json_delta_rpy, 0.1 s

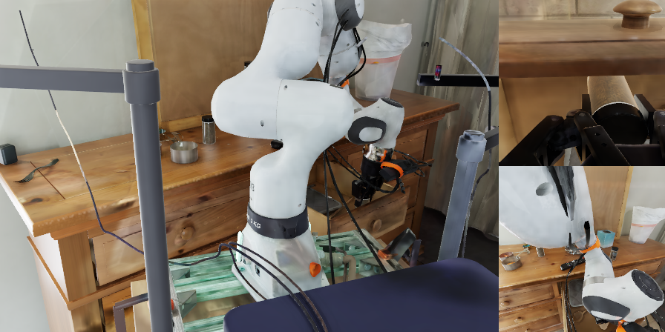R 383 -440 -152, 15 8 -99, -35 94 2, 44. Camera -741 288 506, 88 -27 -38, -29 -96 0

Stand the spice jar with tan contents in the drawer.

{"arm": {"position": {"x": 0.3, "y": 0.4, "z": -5.2}, "grip": 0.04}}
